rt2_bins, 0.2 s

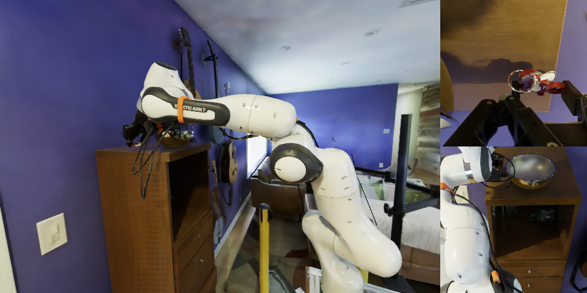R 743 116 636, 67 -12 -73, 11 99 -7, 51. Camera 113 620 695, 43 -89 -12, -90 -43 -4

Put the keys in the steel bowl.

0 121 119 161 127 113 128 224
